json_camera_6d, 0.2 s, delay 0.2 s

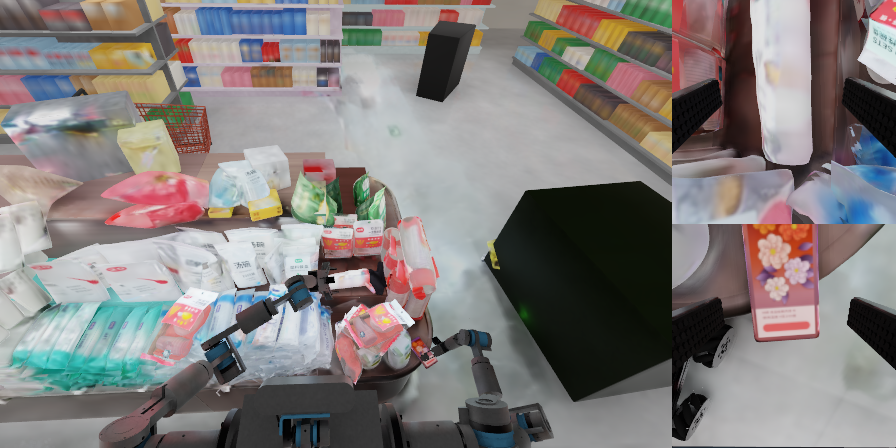R 449 624 1422, -10 55 83, 91 -29 30, 93. L 1 251 1324, 41 16 90, 9 97 -21, 92. Camera 1520, 1 -70 -72
{"right": {"position": [0.449, 0.624, 1.422], "rotation": [-0.412, -0.781, 0.469, 0.906, -0.294, 0.305], "gripper": 0.093}, "left": {"position": [0.001, 0.251, 1.324], "rotation": [0.906, -0.173, -0.386, 0.094, 0.972, -0.214], "gripper": 0.092}}

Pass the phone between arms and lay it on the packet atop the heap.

{"right": {"position": [0.445, 0.640, 1.448], "rotation": [-0.410, -0.784, 0.465, 0.907, -0.295, 0.302], "gripper": 0.093}, "left": {"position": [0.001, 0.251, 1.324], "rotation": [0.906, -0.173, -0.386, 0.094, 0.972, -0.215], "gripper": 0.093}}
